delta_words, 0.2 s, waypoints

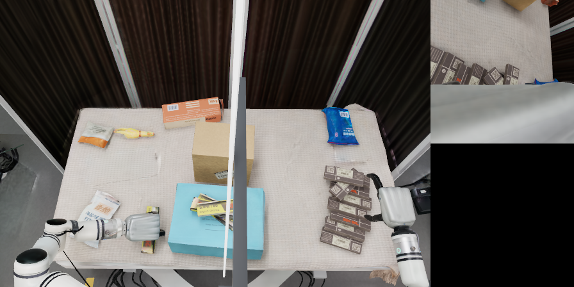R 431 999 385, -49 71 50, 2 -56 83, 106, tips -24 62 142, -31 155 142, -31 76 88, -43 78 70, -59 76 60. L -225 1190 347, 1 99 17, 100 0 -3, 40, tips -1 88 123, 17 120 148, 19 75 87, 34 77 76, 49 78 63. Camera 1200, -1 87 49, 100 1 0

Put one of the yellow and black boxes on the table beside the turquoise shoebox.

L right 0 tipaway 0 open 19t501498503i500505501
